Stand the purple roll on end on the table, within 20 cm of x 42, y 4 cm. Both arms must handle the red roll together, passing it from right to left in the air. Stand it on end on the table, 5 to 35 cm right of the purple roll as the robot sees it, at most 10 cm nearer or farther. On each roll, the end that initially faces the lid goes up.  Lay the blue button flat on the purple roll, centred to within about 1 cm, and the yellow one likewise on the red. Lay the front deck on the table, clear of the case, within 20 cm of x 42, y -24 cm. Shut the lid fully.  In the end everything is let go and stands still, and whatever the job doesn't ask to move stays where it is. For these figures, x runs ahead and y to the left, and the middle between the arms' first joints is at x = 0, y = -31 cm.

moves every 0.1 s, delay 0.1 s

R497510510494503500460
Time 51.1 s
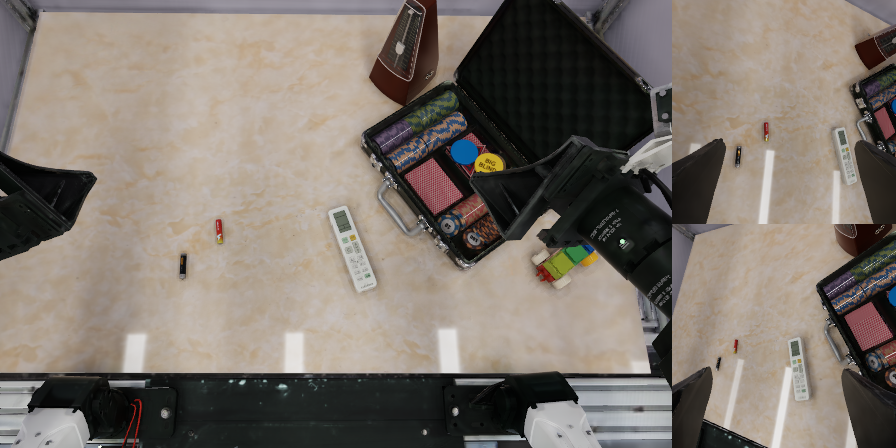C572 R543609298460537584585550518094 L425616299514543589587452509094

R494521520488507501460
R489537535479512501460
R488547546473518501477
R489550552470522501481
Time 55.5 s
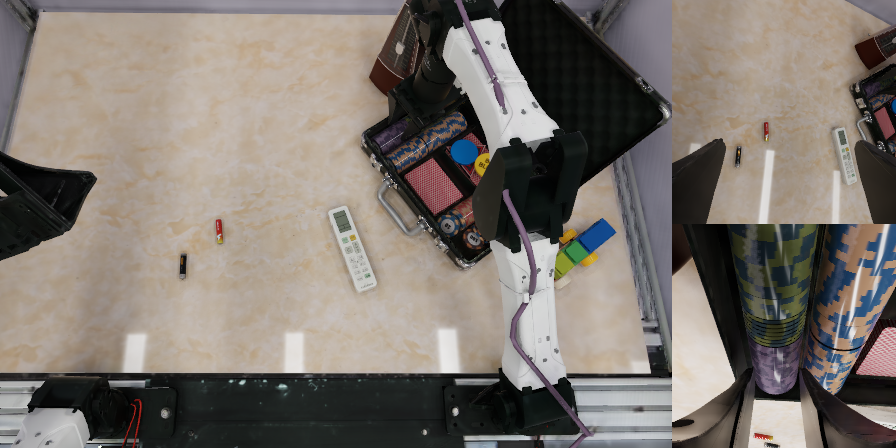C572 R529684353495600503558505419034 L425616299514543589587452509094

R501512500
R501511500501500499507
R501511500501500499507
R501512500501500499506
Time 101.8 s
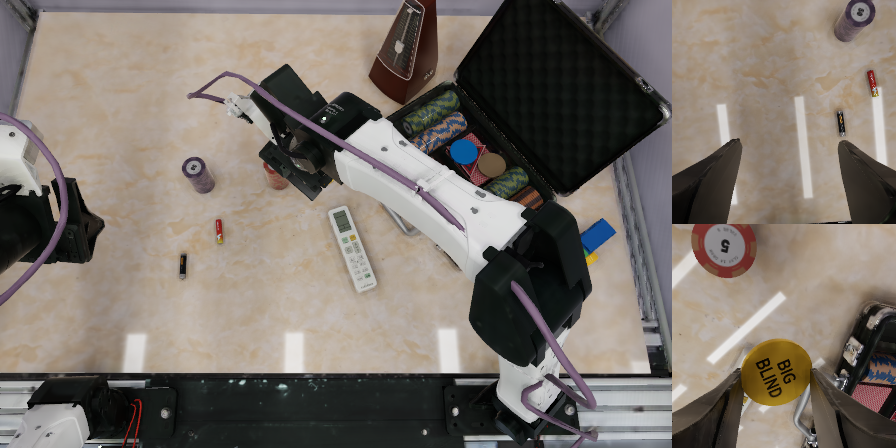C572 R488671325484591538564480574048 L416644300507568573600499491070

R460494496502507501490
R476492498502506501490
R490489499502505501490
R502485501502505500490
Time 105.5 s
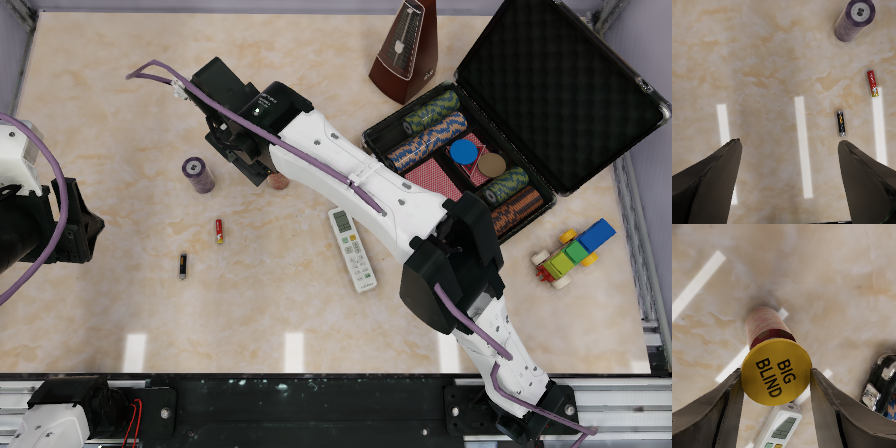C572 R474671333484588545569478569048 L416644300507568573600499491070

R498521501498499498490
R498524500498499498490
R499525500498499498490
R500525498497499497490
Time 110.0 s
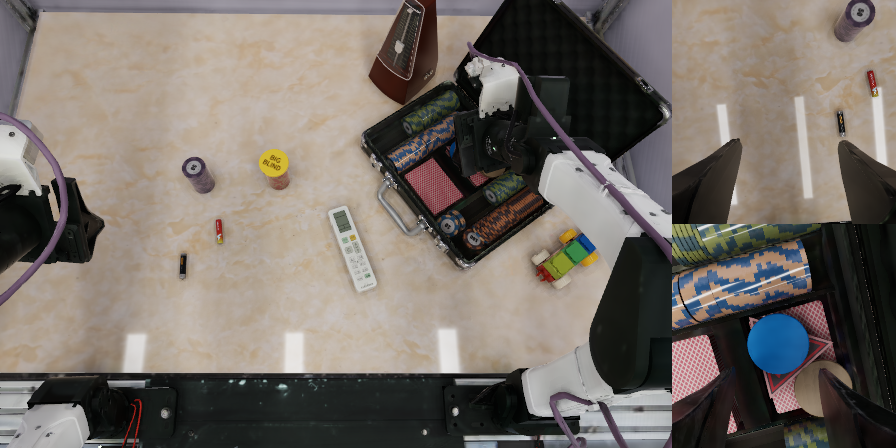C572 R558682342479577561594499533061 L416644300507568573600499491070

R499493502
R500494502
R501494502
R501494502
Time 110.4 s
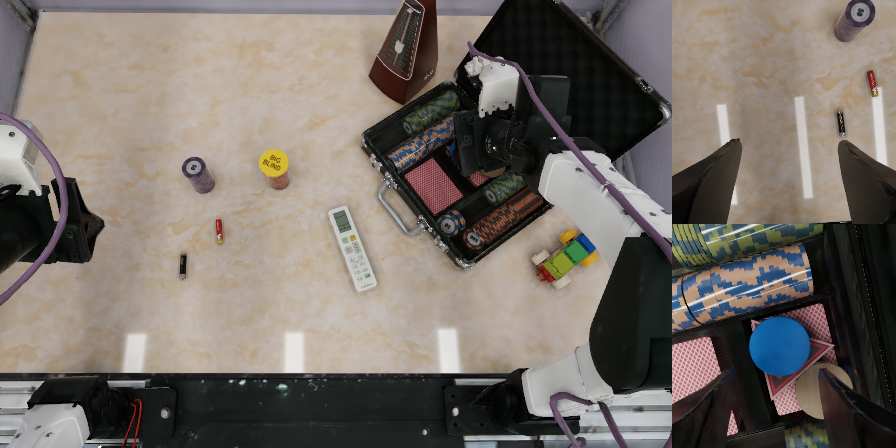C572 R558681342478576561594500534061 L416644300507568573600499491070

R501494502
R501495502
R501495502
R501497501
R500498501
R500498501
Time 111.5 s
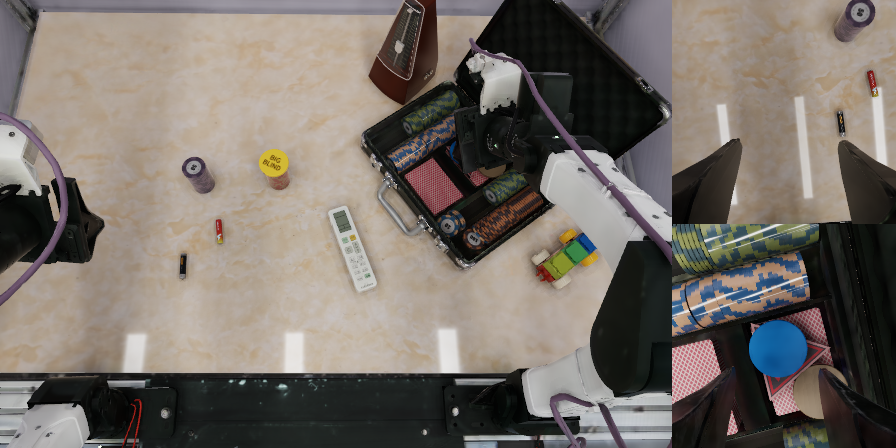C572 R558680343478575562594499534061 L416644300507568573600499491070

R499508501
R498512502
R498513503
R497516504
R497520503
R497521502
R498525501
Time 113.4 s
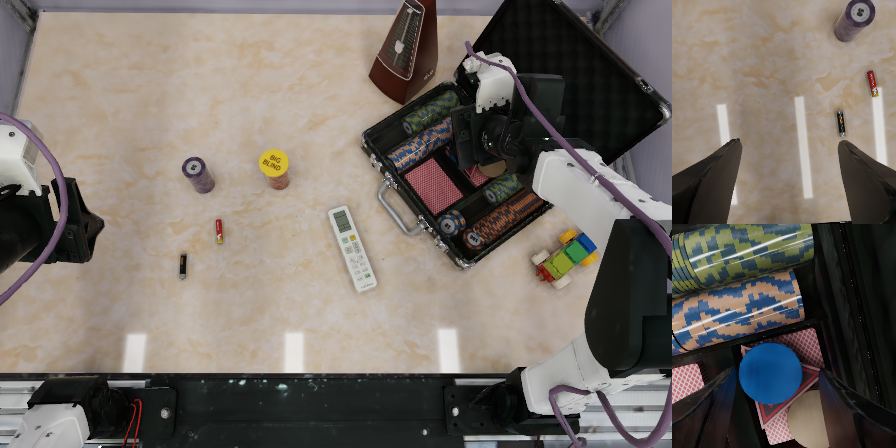C572 R557686346478574563594499534061 L416644300507568573600499491070

R498507497
hold
hold
hold
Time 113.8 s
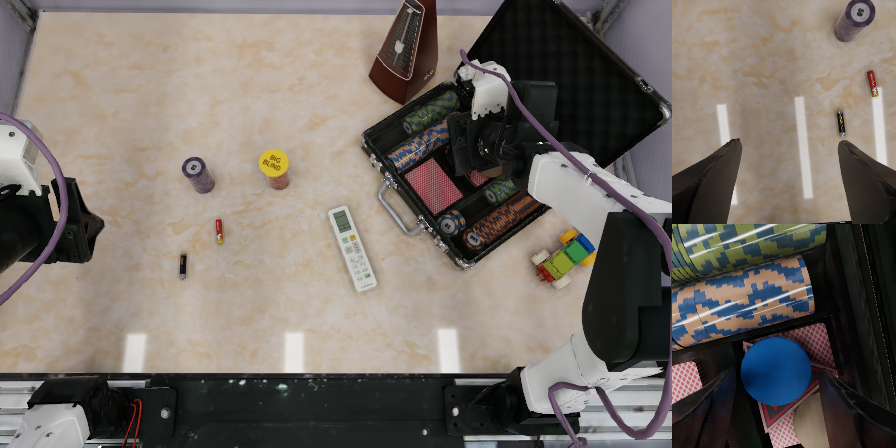C572 R557688346478575563594499534061 L416644300507568573600499491070

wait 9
R500502499
R500504499
R500504499
R500504499
R500503499499500500460
R500503499499500500460
R500503498499500500460
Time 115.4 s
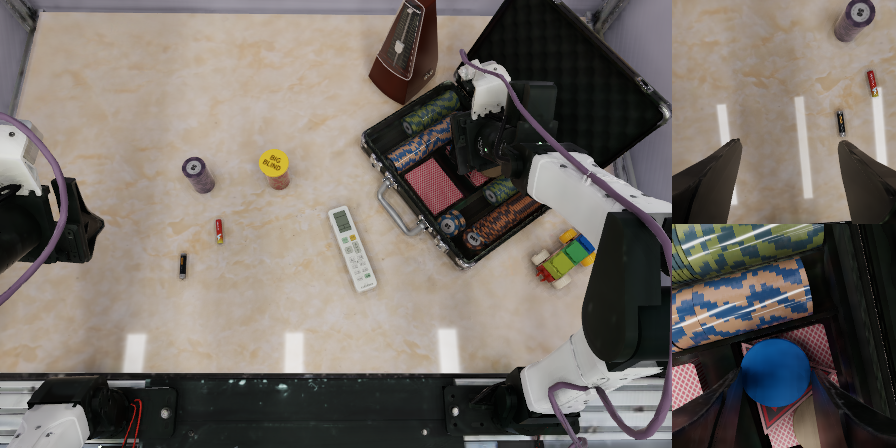C572 R557688346479574563594498533047 L416644300507568573600499491070

R499504498499500500460
R499503498499500500460
R499503498499500500460
R499487498
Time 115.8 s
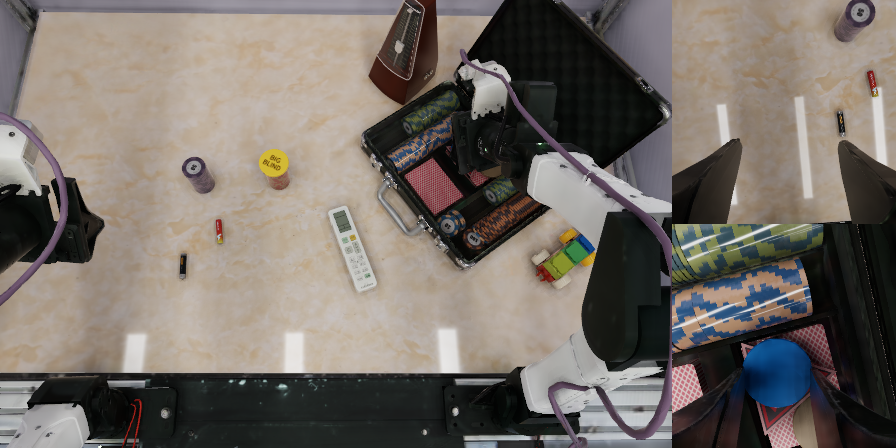C572 R557688346479574563594498533047 L416644300507568573600499491070

R499472498
R497456497
R495440497499499500490
R476431498502496500490
R458425501507493500490
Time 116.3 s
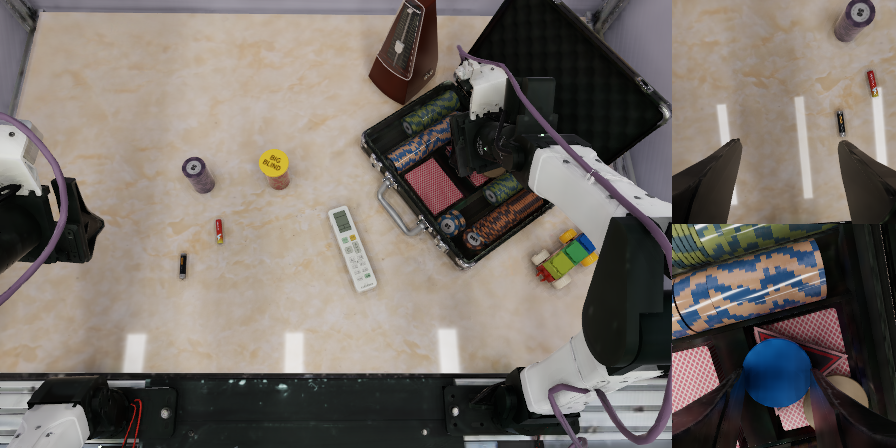C572 R555684342478580556594502534047 L416644300507568573600499491070

R436430498509489501490
R424439493508487501490
R422445492508487501490
R422447494509488502490
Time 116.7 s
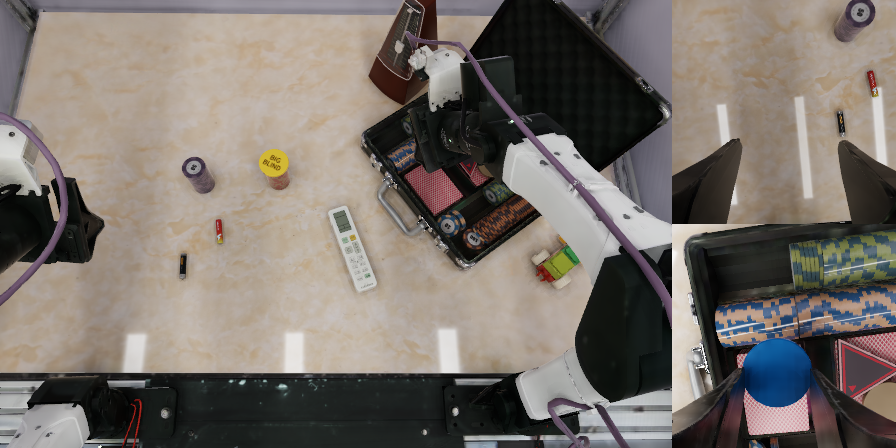C572 R532674338469580551587502550047 L416644300507568573600499491070

R422448496509489502490
R421453498509489503490
R419461498508489503490
R419470497506489503490
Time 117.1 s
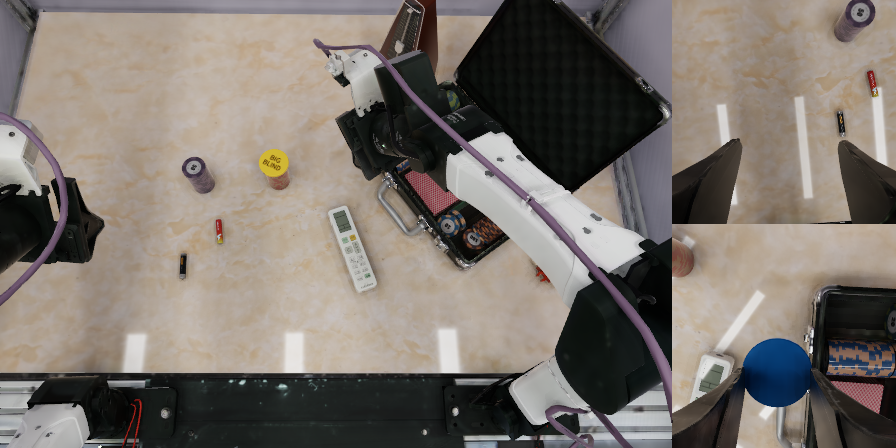C572 R505666333460578548577501564047 L416644300507568573600499491070

R419476495505489502490
R417475496506489503490
R418475496506489504490
R420475496506490505490
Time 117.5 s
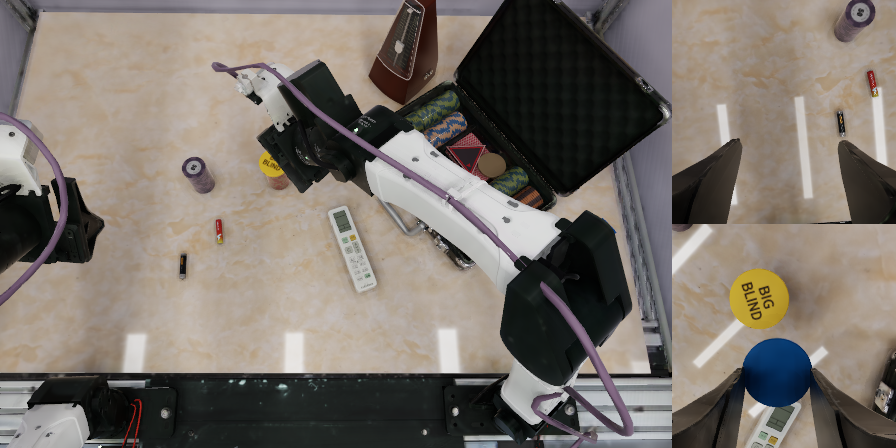C572 R478667327454579540565500576047 L416644300507568573600499491070

R433480499506493505490
R445485501506496505490
R456491503506500504490
R460494506506502504490
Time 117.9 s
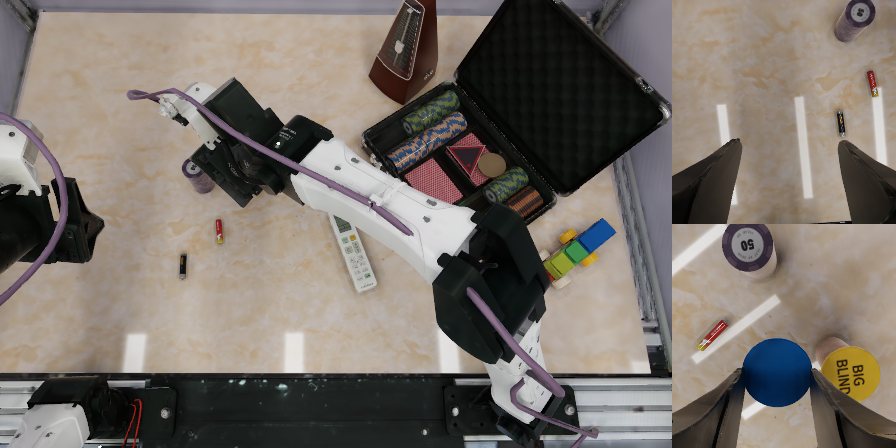C572 R459671323450579535558501581047 L416644300507568573600499491070

R471486509506503505490
R481478511506503506490
R491468513507503507490
R493462517508503508490
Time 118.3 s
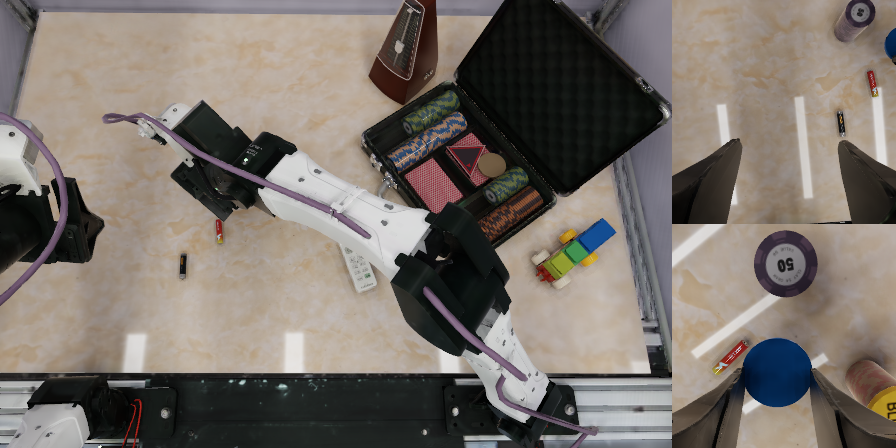C572 R454677321452581534558500581047 L416644300507568573600499491070

R493462516508502508490
R493462516508502508490
R493464515507502508490
R495470512506502507490
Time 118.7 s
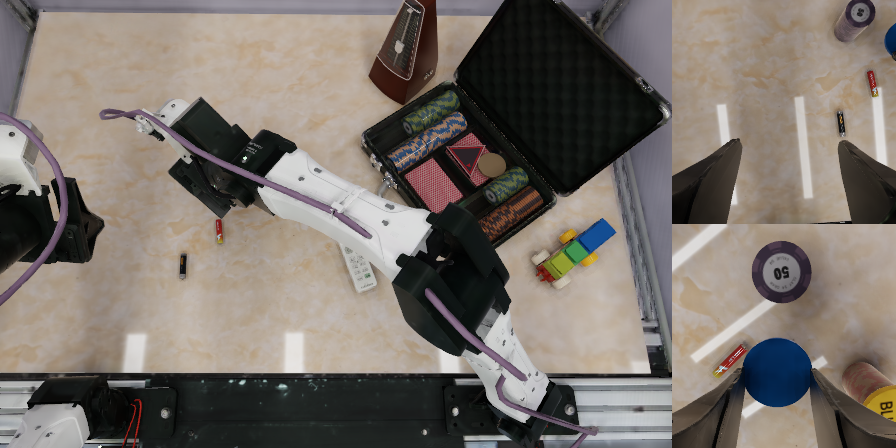C572 R452674322451579537559499581047 L416644300507568573600499491070

R497477507504501505490
R500483504503501503490
R500487502
R500491502
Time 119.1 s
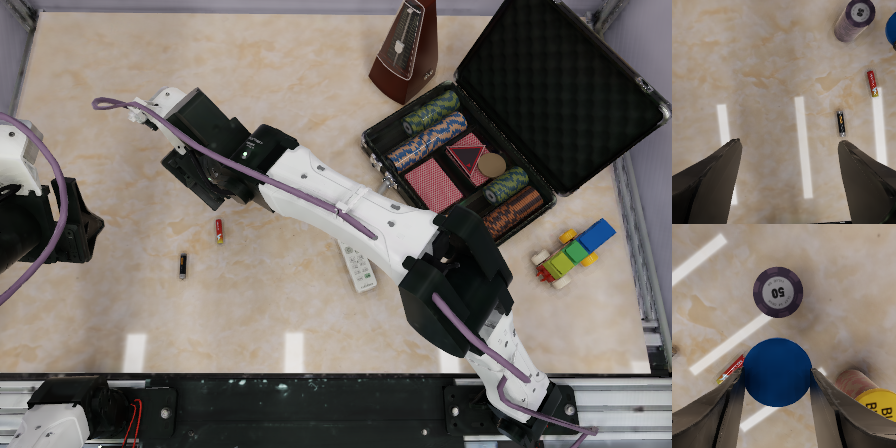C572 R451670324448576540560499580047 L416644300507568573600499491070

R500496501
hold
R501503500
R501503499
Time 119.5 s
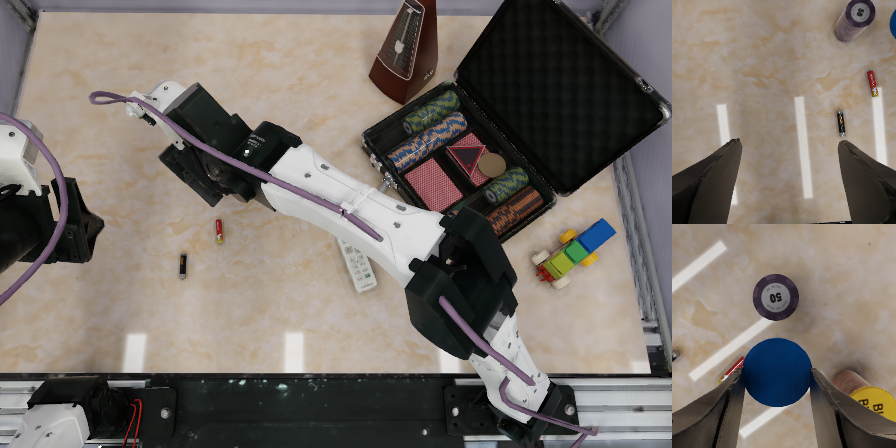C572 R451668324447575541560498580047 L416644300507568573600499491070

R501503499
R501503499
R501503499
R500503499
R500503499
R501503499
R501503499
R501503499
R500503499
R494504504
R487506509
R481507513
R479517514498499498490
R484532509495499495490
R488538506494499493490
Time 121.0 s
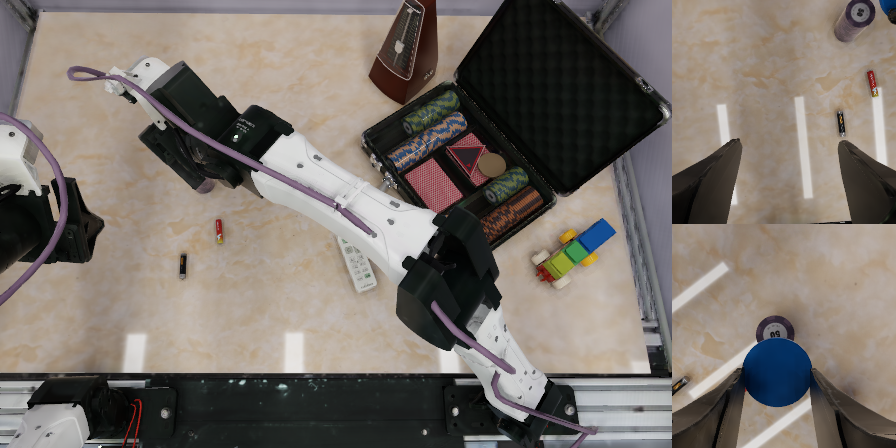C572 R444661330443570544560498580047 L416644300507568573600499491070

R491537504494499493490
R492533503494499494490
R494529501495499495490
R497530499495499495490
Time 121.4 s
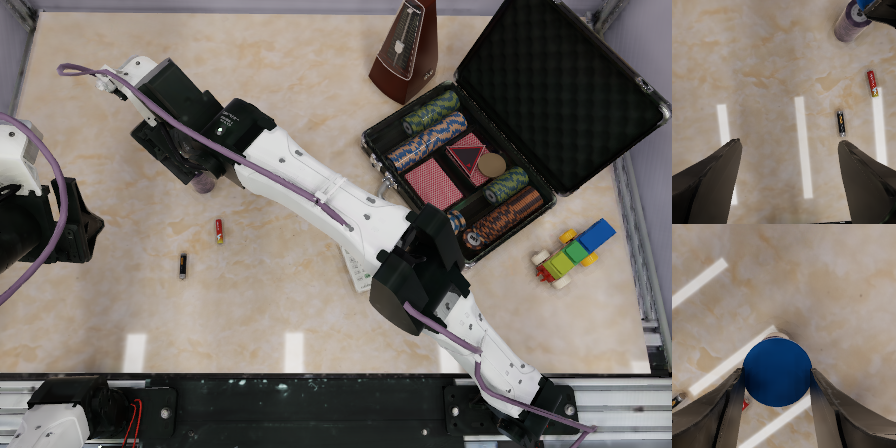C572 R440665333444571543560499580047 L416644300507568573600499491070

R499533497495499495490
R499533497495499495490
R499534498496499496490
R499535498496499496490
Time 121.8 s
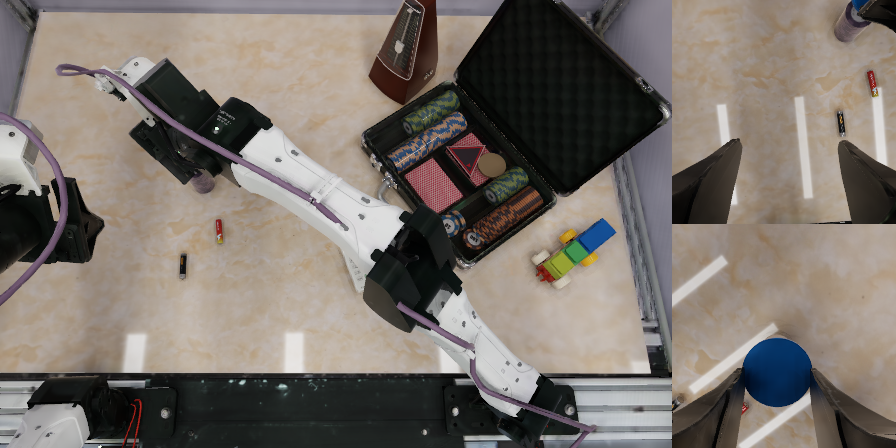C572 R440667333445572542560499580047 L416644300507568573600499491070

R499534497496499496490
R499534497496499496490
R500534497496499496490
R500533497496499496490
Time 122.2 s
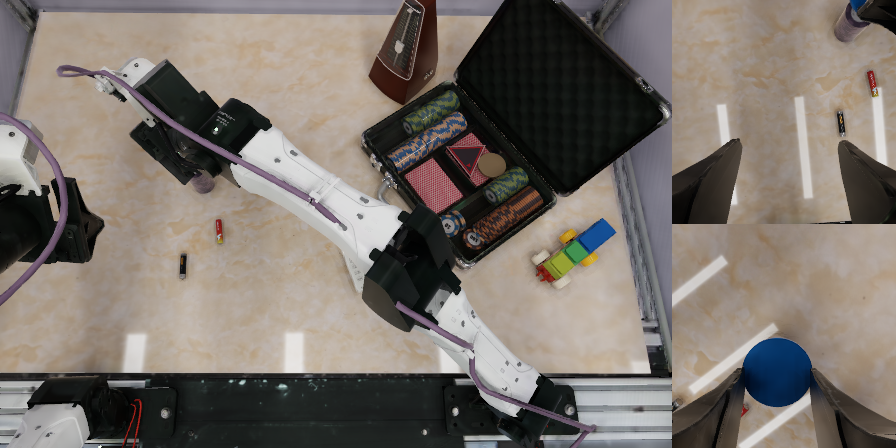C572 R440667333445572543560499580047 L416644300507568573600499491070

R500533497496499496490
R500531497496499496490
R500530497496499496490
R500529497496499496490
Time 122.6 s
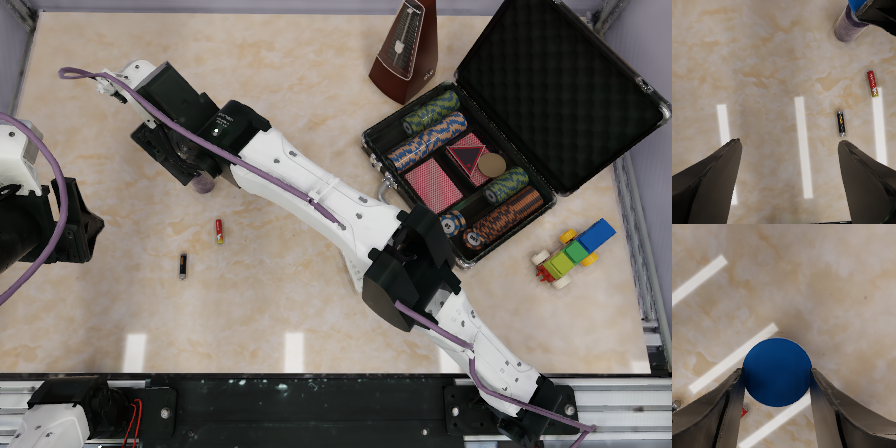C572 R440669333446573542560499580047 L416644300507568573600499491070

R501525497497499496490
R501515498498500498490
R500502499
R500498499
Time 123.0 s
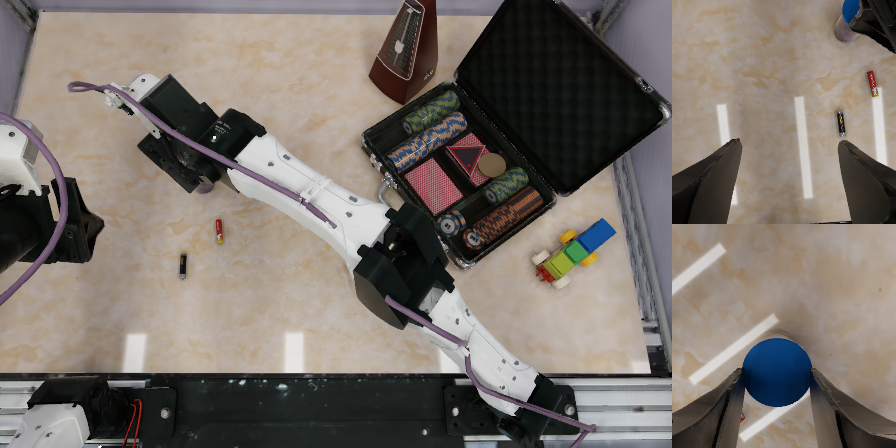C572 R440676333448575540560499580047 L416644300507568573600499491070

R501498498
R501498498
R501498498
R501498498
R501498498
R501498498
R502498499
R502499499
R502499499
R501499498
R501498499
R502499499
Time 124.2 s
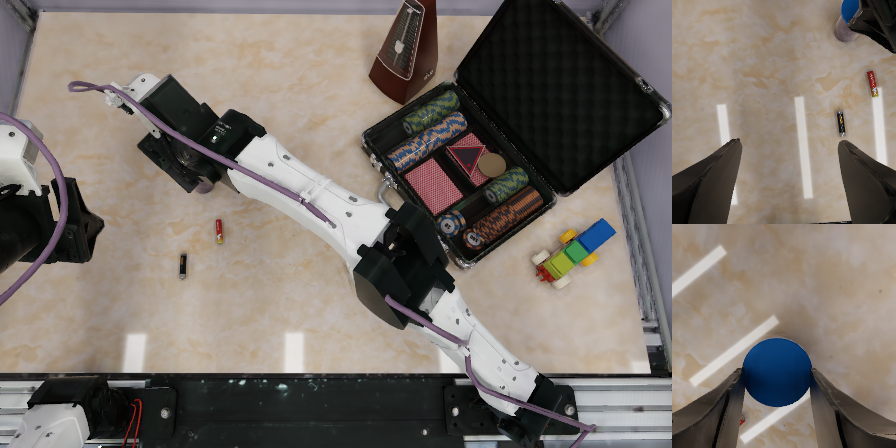C572 R440676333448575541560499580047 L416644300507568573600499491070

R502499499
R502499499
R501500500500500499522
R500501501500499499522
R500501501500499499521
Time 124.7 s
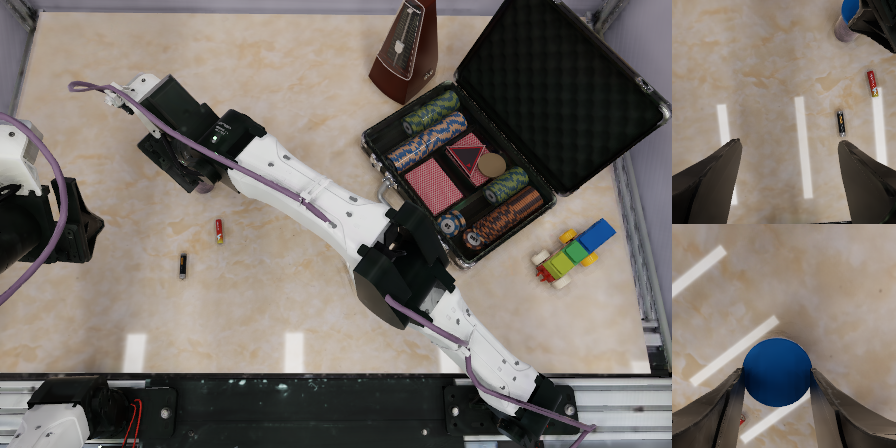C572 R441677332449576540560499580066 L416644300507568573600499491070

R496497503
R499482501502500503500
R504466497503500504500
R513454494503500504506
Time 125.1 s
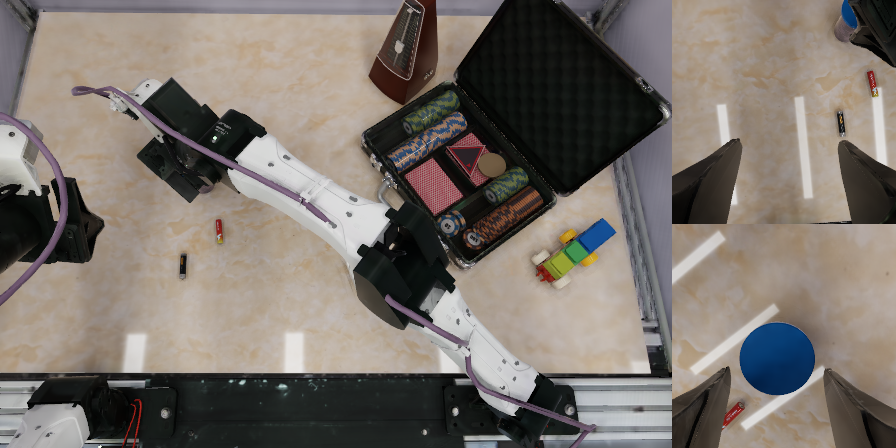C572 R442678331451579538560499580068 L416644300507568573600499491070

R521442491502501504506
R540438495500503502505
R558443501497505499500
R578460503493507494500
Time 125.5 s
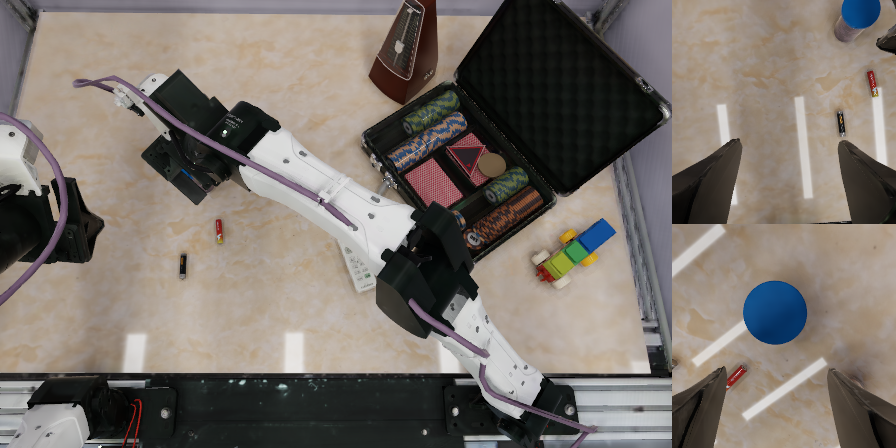C572 R452665327453580537561500579074 L416644300507568573600499491070

R590473504490508490500
R593486500487508488500
R592492496486506487500
R590499493486505487500
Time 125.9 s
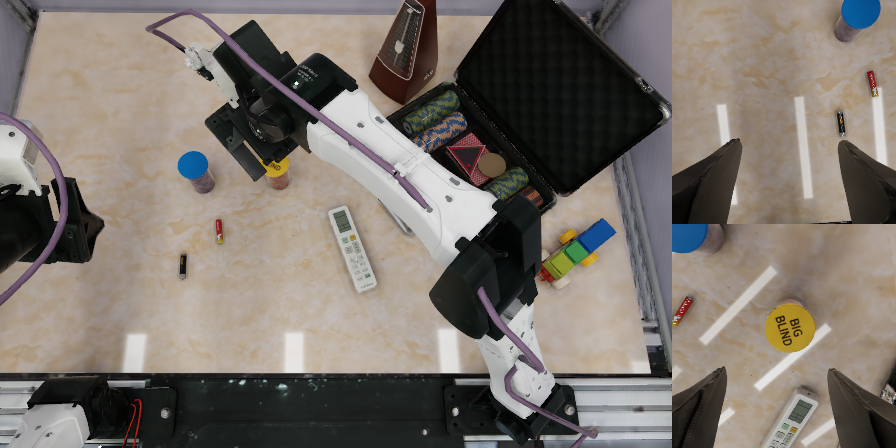C572 R481660330467589531571502570074 L416644300507568573600499491070

R590503492486504487500
R589510492487503488500
R588515493487503488500
R586520494488503489500
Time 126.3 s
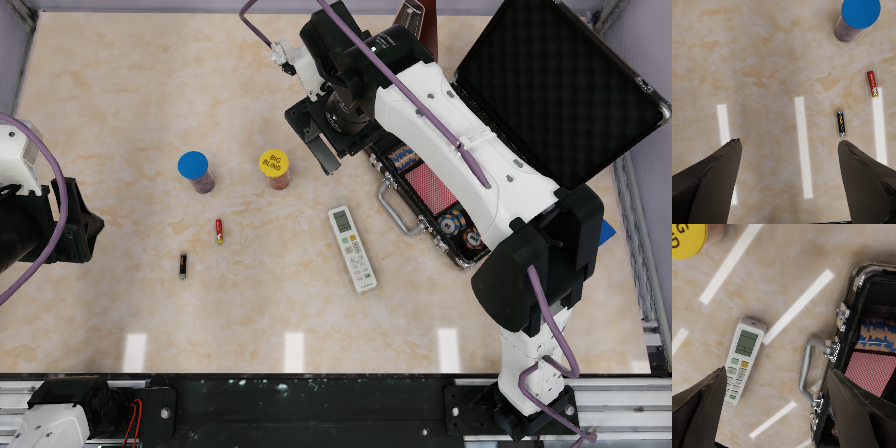C572 R510664329483597519578502563074 L416644300507568573600499491070

R584523496488503489500
R574526499491501490500
R566527501493500491500
R548531505496498494500
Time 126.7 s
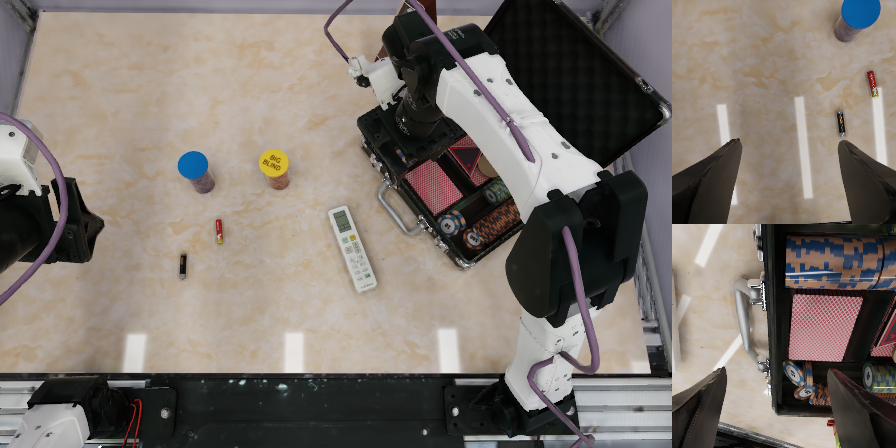C572 R535673327493600505582503557074 L416644300507568573600499491070

R533535510499497496500
R516526512502496498500
R507519512502496499500
R502512510502496499500
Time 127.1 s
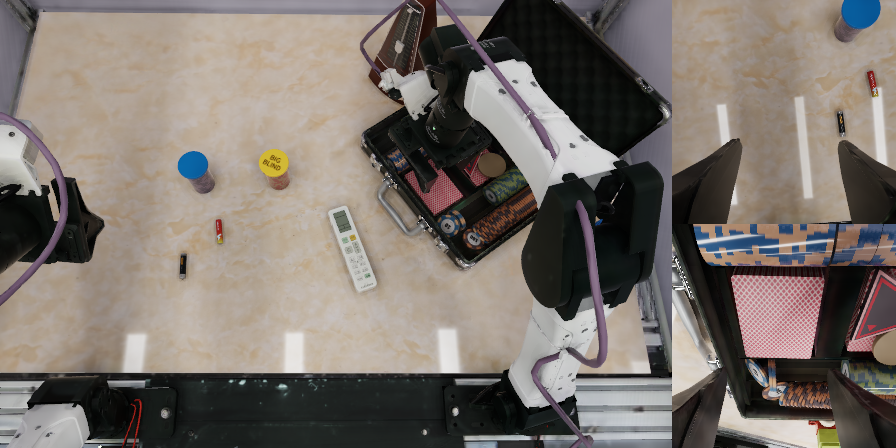C572 R543679328495600504582502557074 L416644300507568573600499491070

R501510507501497499500
R500510505500497499500
R501510504
R501509503
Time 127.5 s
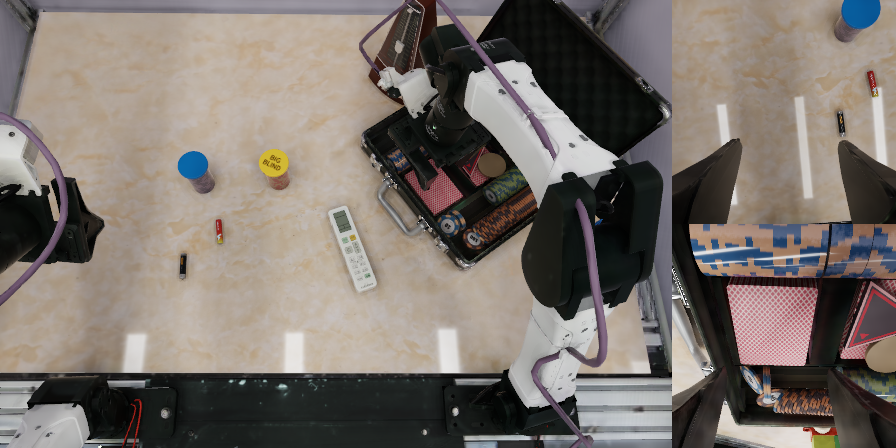C572 R543680330495600505581501558074 L416644300507568573600499491070

R501507502
R500502501
hold
hold
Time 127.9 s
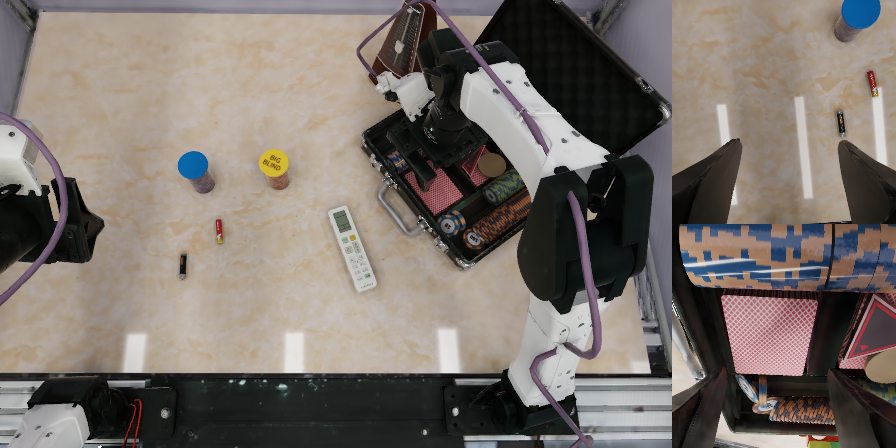C572 R543682330496600504581501559074 L416644300507568573600499491070

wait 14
R498503500501502500500
R496508499501504500500
R496512498500504500500
R496516497500504500500
R497516498
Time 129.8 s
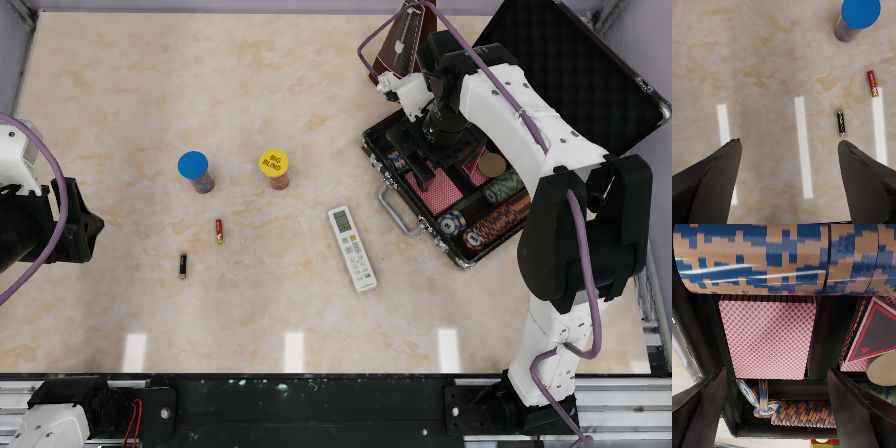C572 R543684330496600505582501557074 L416644300507568573600499491070

R497516498
R497514499
R497514498
R498515498
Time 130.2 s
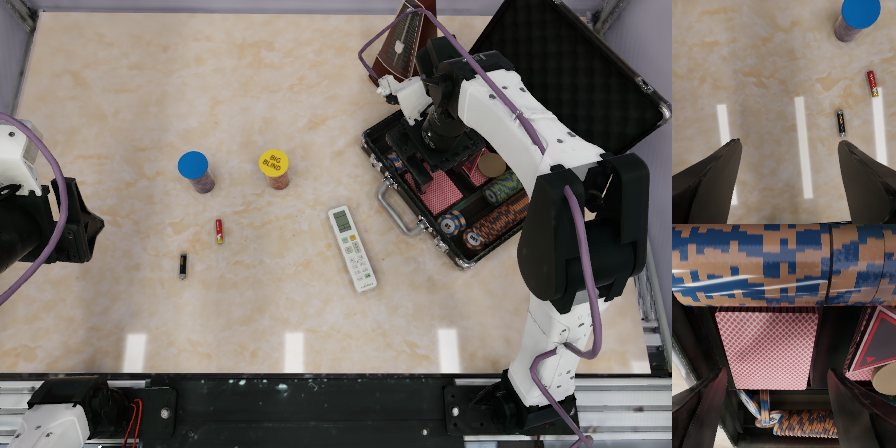C572 R543686330496600506583500556074 L416644300507568573600499491070

R498516497
R498517496
R498515496
R498514496
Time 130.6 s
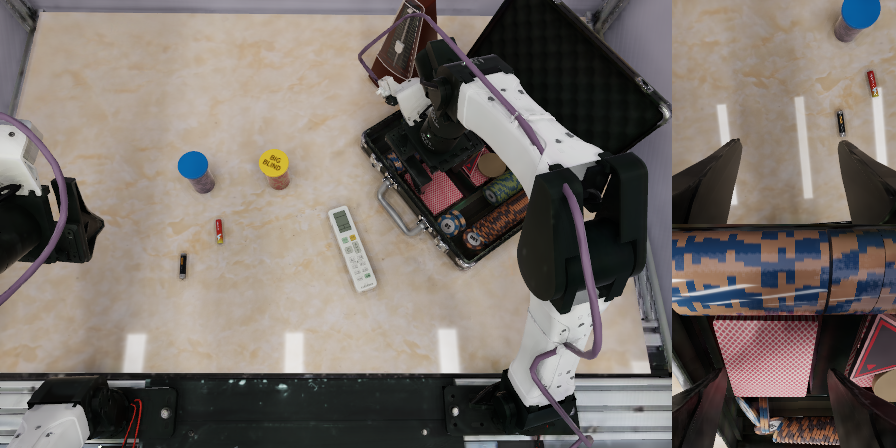C572 R543688331495600507583500556074 L416644300507568573600499491070

R498512496
R498511496
R498512495497500499500
R498512495497500499500
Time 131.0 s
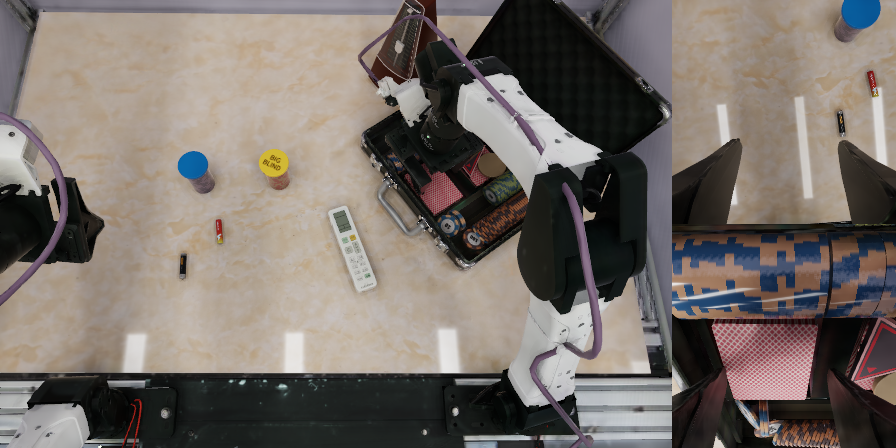C572 R543688331495600507583500556074 L416644300507568573600499491070

R498511495497500499500
R499508496
R500506497
R499506497
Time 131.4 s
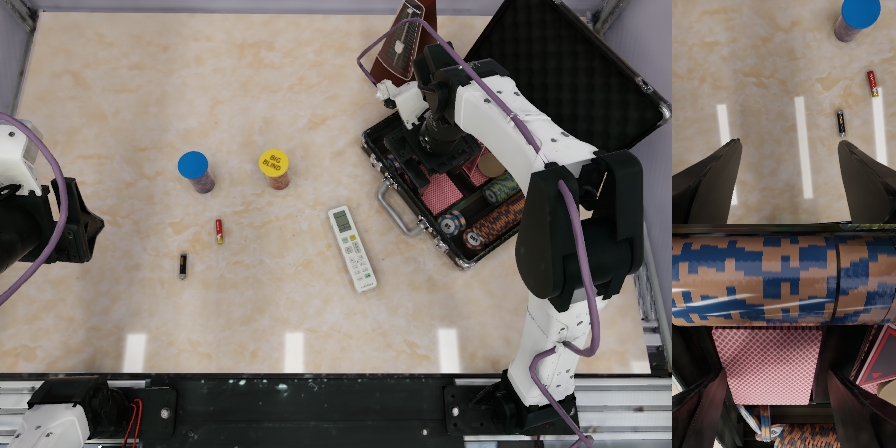C572 R543689330496600506583500556074 L416644300507568573600499491070

R499501496
R498497496
R498497496
R497498496
R497500497
R497502497
R497504497
R497506497
R498506496
R498506496
R498506496
R498506495
R498506496
R497506496
R497506495
R498506496
R498501496
R498496495
R498492496
R497487496
R497487497
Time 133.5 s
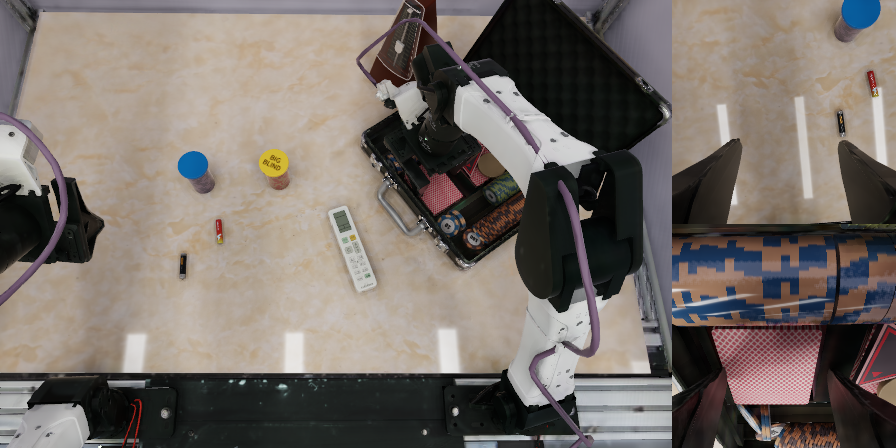C572 R542689330496600505583500555074 L416644300507568573600499491070

R498487499
R499491502
R499494503
R498498504
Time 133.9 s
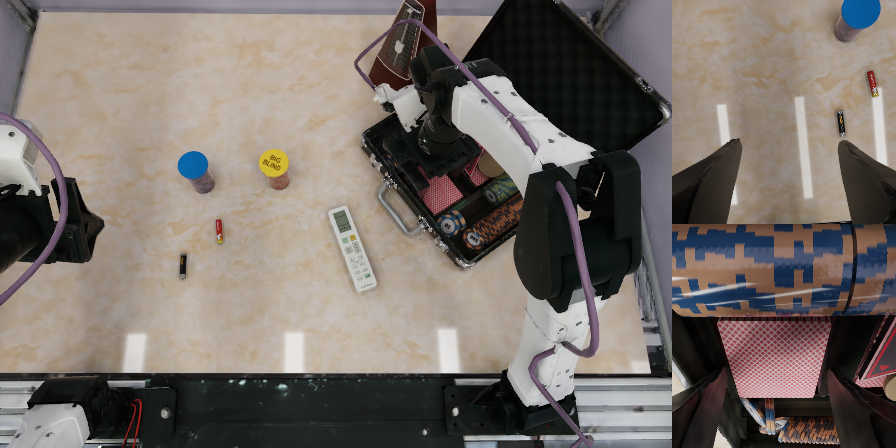C572 R542689329498600504583500556074 L416644300507568573600499491070

R498501504
R498502504
R498504503
R499506503
R499508502
R499507501
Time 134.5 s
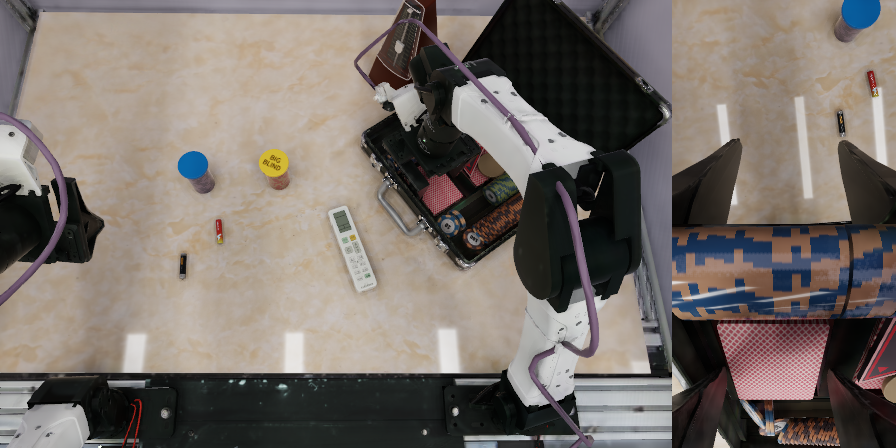C572 R542689329497600505583499556074 L416644300507568573600499491070

R499506500
R500506499
R500506499
R500506499
R500506499
R500506499
R500506499
R499506499500500500460
R499506499500500500460
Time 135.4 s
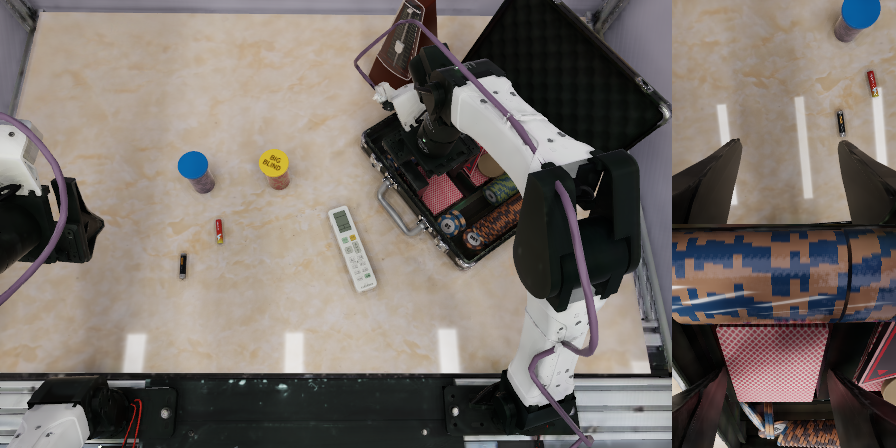C572 R542689329496600504583501556064 L416644300507568573600499491070

R501505501500500500460
R501505501500500500460
R501505501500500500460
R501505501500500500460
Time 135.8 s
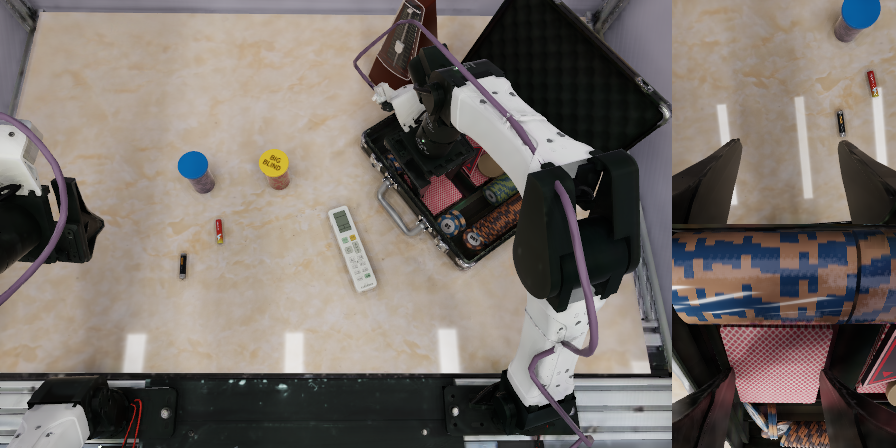C572 R541689329496600504583501556062 L416644300507568573600499491070

R501505501
R501505501
R501505501
R501505501
R501505501
R501505501
R501505501
R501505501
R501491501
R501478501
R501464501
R501451502
R498442502502498500490
R495440497502497500490
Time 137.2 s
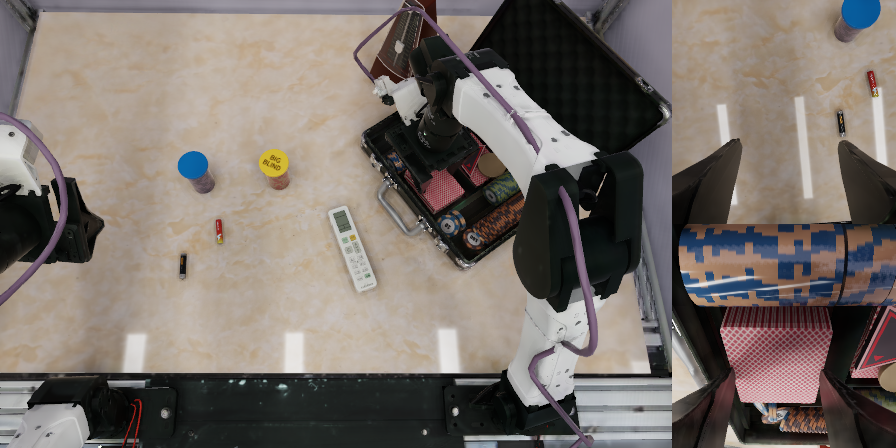C572 R541682330496600504583501556062 L416644300507568573600499491070

R483449488501492500490
R471457480501487500490
R466464478501485500490
R462467478502483501490
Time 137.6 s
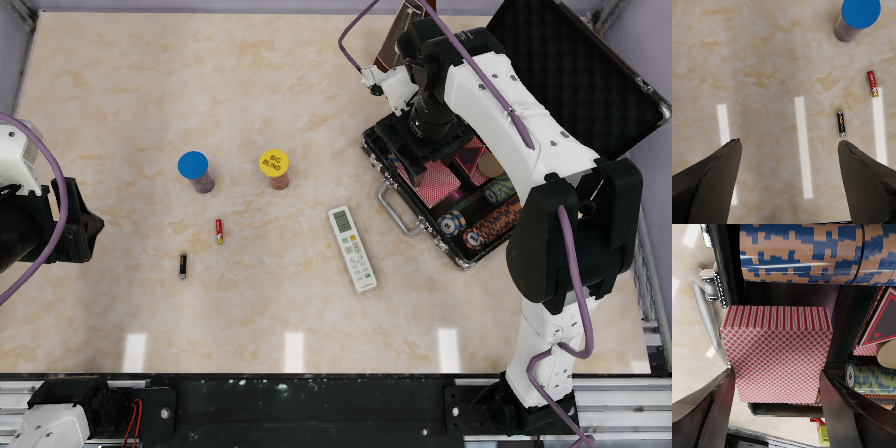C572 R534676326497600501578502563062 L416644300507568573600499491070

R462467481504483502490
R462468483505482503490
R473469489506486503490
R471471489506486503490
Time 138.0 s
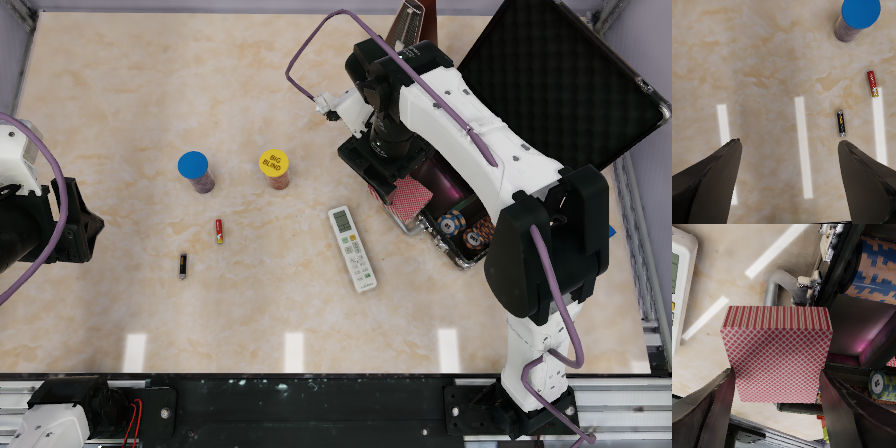C572 R522675319498600498566502575062 L416644300507568573600499491070

R470473489506485504490
R463474487506483504490
R469475490505485504490
R467478490505485504490
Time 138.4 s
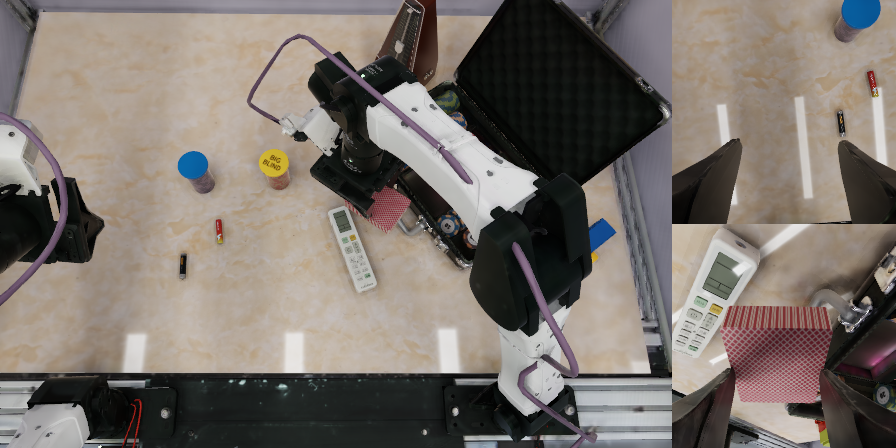C572 R512674314497600499554502584062 L416644300507568573600499491070

R468483490504485503490
R464488487503483502490
R470490489502486502490
R467496488502485501490
